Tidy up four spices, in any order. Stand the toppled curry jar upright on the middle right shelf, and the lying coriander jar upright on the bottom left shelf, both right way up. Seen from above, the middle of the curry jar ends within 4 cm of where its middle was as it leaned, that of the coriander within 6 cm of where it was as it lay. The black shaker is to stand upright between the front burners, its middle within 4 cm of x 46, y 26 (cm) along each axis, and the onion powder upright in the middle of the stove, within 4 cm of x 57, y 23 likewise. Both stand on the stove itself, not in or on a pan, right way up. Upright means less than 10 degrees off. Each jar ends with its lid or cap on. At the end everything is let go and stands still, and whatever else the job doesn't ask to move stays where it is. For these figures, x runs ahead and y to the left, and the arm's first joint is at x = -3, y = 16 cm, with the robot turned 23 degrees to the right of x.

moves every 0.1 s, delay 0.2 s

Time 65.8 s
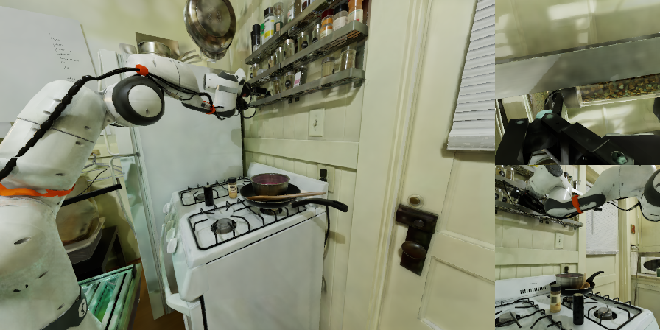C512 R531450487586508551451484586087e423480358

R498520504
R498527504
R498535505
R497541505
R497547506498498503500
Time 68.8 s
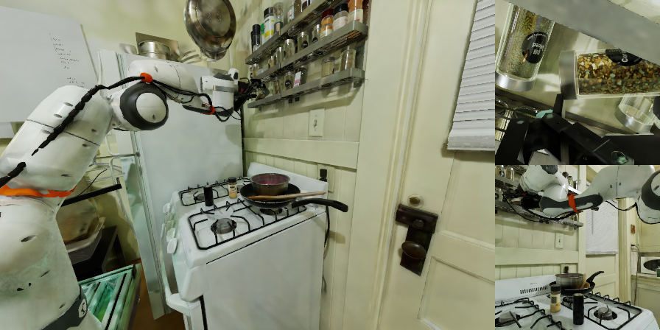C512 R525445492586500551453539579087e422483362

R513532498490500501500
R513532497490500501500
R513532496490500501500
R512531496490499501500
R512531496490499501500
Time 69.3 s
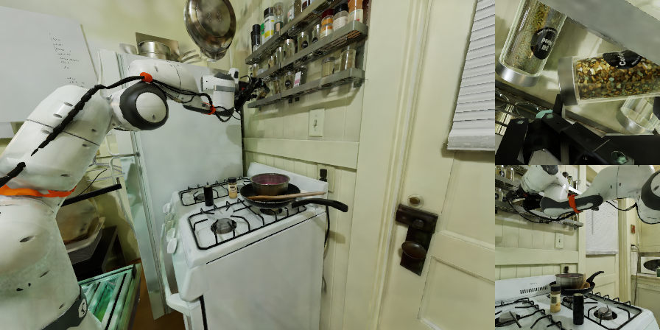C512 R526445491586500551455546576087e423483362

R511531495490499501500
R510530495490499501500
R509531496492499502500
R507530498493500503500
R506530499495500504500
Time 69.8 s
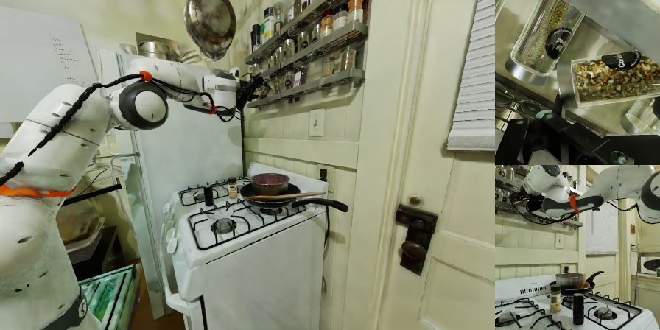C512 R528444490586500551457554572087e423482361

R506530500495500504500
R506530500496500504500
R506530500496500504500
R506530500496500505500
R506530500496500505500
R504530501494500503500
R502529503493501501500
R500527503492501499500
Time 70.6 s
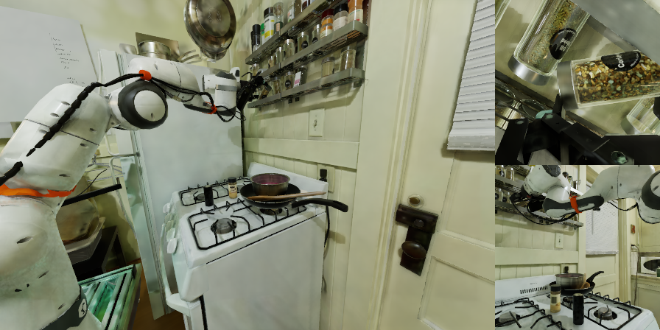C512 R529445489586500551458556571087e423482361

R498526502492502498500
R497524501492502498495
R497523500492503498495
R497522500492502498490
R497521501491502498494
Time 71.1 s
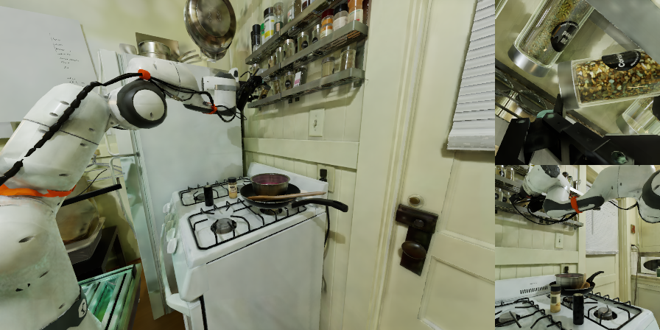C512 R528444490586498551461561568086e423482361

R497521503489502497490
R498523505487502496494
R498522507484502495494
R499523510483502495500
R500523512482502494500
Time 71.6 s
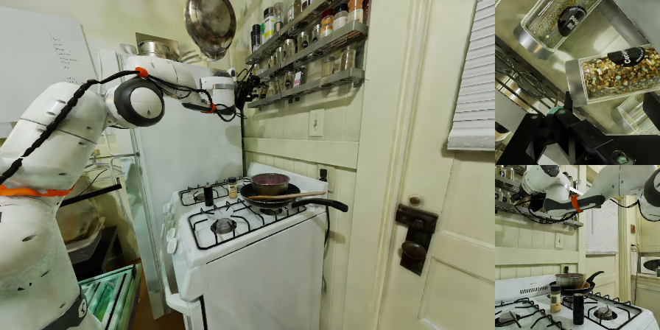C512 R525443491586496551467571562070e421481361

R500522513482502494500
R501522515482501493500
R502521517482501493500
R502519517485501495500
R501517516489501497500
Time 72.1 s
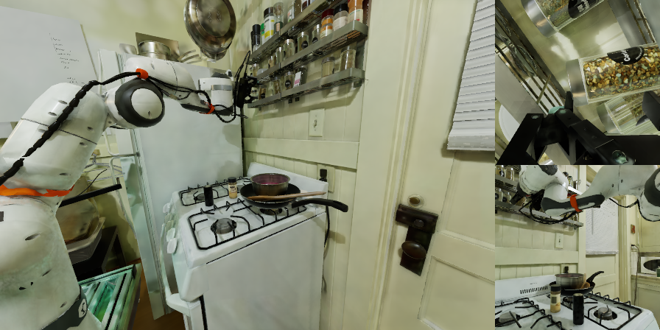C512 R523444493586496551477587545070e421481362

R499515516494501500500
R498512515497501502500
R497509514499501503500
R497507513500500503500
R496503510
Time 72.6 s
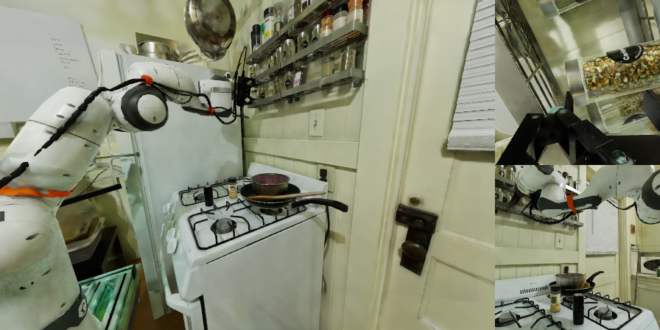C512 R522445495586497550484593534070e421484364

R496499507
R495497506
R495495506
R496495505
R497496505
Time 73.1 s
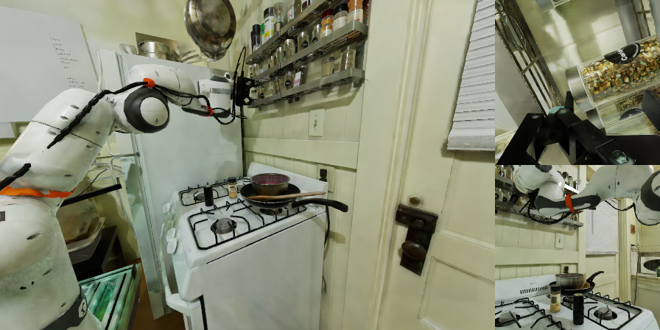C512 R521445497586498550483593533070e421485365

R490498501
R484499496
R477499492
R473499486
R471498480501501502505
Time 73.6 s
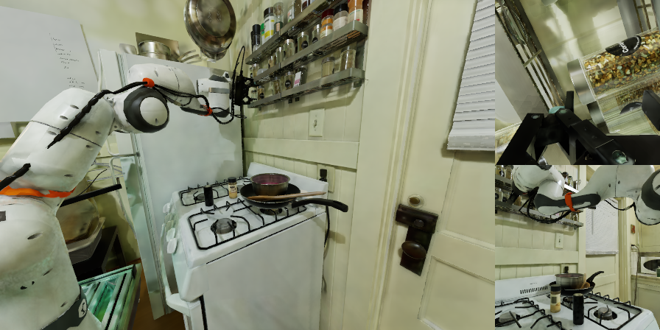C512 R519444497586498551482593533070e420483364

R471499475501502502505
R470498472501502502515
R471498472501502502512
R473499473501502502509
R481501478501502503500
